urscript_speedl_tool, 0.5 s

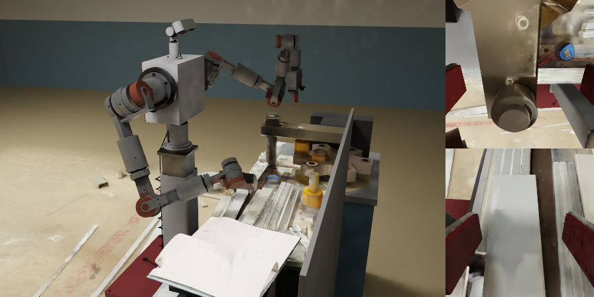R 87 830 1739, 21 70 68, 96 -1 -28, 60. L 358 529 2139, 2 100 -3, -34 -2 -94, 84. Camera 902, 0 34 94, 100 0 0

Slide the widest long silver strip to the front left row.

speedl(in_tool([-0.012, 0.003, 0.014, 0.00, 0.00, 0.00]), a=5) # right
rq_move(69) # right
speedl(in_tool([0.000, 0.000, 0.000, 0.00, 0.00, 0.00]), a=5) # left
rq_move(0) # left
